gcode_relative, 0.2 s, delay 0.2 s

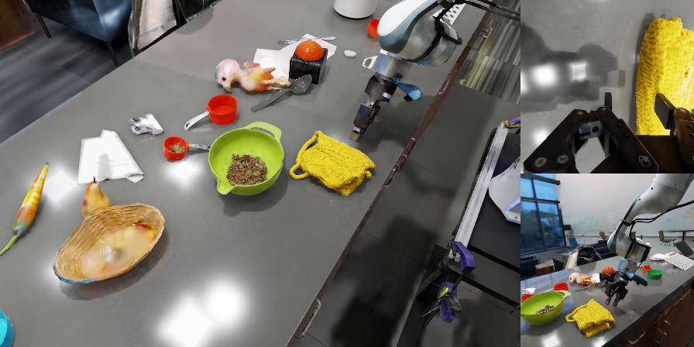R 433 129 41, 3 58 -82, 4 82 58, 52. Camera 292 832 743, 33 -51 -80, -84 -55 0

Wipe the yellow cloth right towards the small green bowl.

G91 G1 X0.2 Y2.7 Z-3.9 A0.0 B0.0 C0.0 S52.8
